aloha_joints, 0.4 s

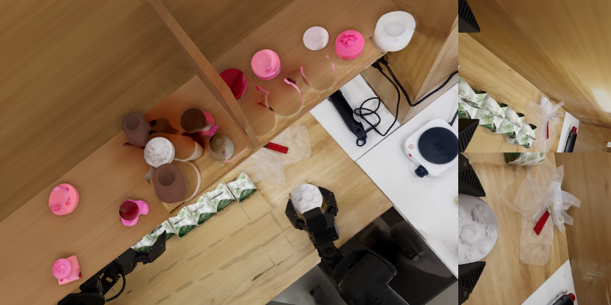R joints -31 -50 57 -111 -64 25 -24, 519 -81 30, 69 42 -59, 51 -86 -2, 87. L joints 30 17 37 -150 15 63 -37, 375 333 129, 78 -24 -57, -29 -96 0, 108. Camera 319 -164 1309, 22 24 -94, 16 -96 -21
[0.515, 0.301, 0.651, -2.622, 0.267, 1.101, -0.650, 1.00, -0.537, -0.866, 1.001, -1.942, -1.123, 0.438, -0.424, 0.81]

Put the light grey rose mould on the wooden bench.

[0.515, 0.301, 0.651, -2.622, 0.267, 1.101, -0.650, 1.00, -0.512, -0.847, 0.997, -1.912, -1.091, 0.424, -0.408, 0.68]
